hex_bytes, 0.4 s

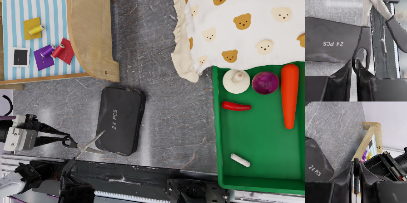R -357 409 -207, -88 47 2, -45 -86 25, 10. L -390 444 -100, 77 60 -19, -6 -23 -97, 7. Camera 675, -29 96 0, 96 29 0

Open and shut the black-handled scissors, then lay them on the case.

83580178F80692580EFFB8037EE7FC80980D806FFF
